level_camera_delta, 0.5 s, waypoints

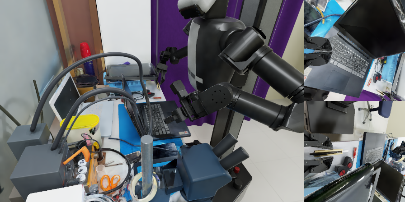R 50 621 1228, -18 55 -81, -96 -30 1, 20. L 69 561 709, -44 72 53, 77 0 64, 0. Camera 665, 0 53 85, 100 0 0

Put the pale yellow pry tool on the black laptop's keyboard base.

R519488468500500500480 L500500500
